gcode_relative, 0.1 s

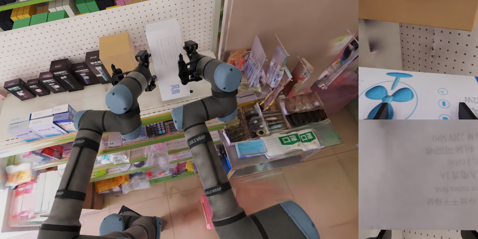R 717 263 231, 49 72 -50, 42 31 86, 88. L 636 375 230, 85 20 -49, 42 31 85, 88. Camera 190 -21 868, 37 26 -89, 43 -90 -9

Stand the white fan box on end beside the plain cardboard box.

T1 G91 G1 X3.3 Y4.4 Z-2.0 A0.6 B-0.8 C0.1 S87.6
T2 G91 G1 X3.4 Y4.5 Z-1.9 A0.6 B-0.8 C-0.1 S87.6
